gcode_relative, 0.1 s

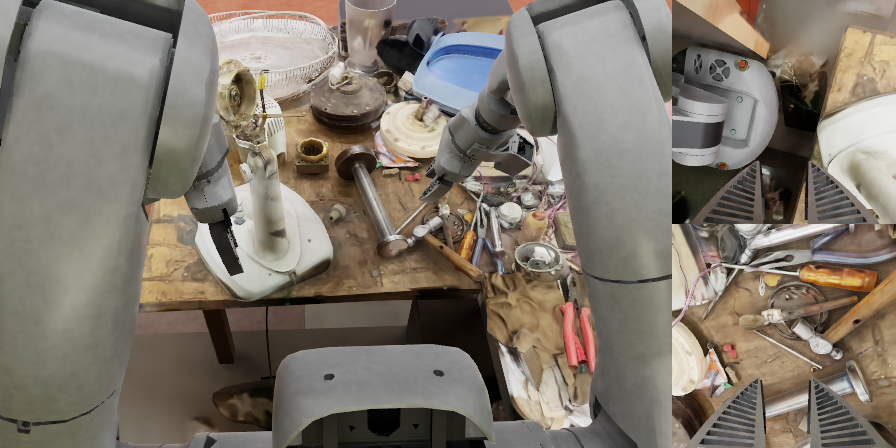R 595 -175 129, 34 20 -92, -91 30 -27, 43. L 385 156 212, -4 -13 -99, 97 23 -7, 41. Camera -121 36 868, 65 -4 -76, -4 -100 1

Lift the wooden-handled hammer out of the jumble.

T1 G91 G1 X-17.3 Y-7.2 Z-8.8 A1.3 B0.6 C-7.6 S44.2
T2 G91 G1 X0.0 Y0.0 Z0.0 A0.0 B0.0 C0.0 S41.7
